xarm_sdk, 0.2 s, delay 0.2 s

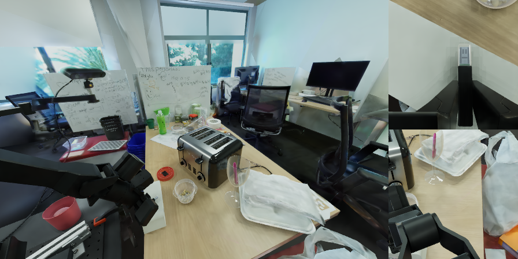R 297 82 82, 47 14 -87, 28 -96 0, 8. Camera 297 -275 523, 45 78 -44, 86 -51 -4
arm.set_servo_cartesian([296.5, 82.4, 81.8, -180.0, -29.5, 16.3])
arm.set_gripper_position(78)

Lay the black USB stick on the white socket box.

arm.set_servo_cartesian([296.2, 82.2, 76.1, -179.6, -29.6, 16.4])
arm.set_gripper_position(7)
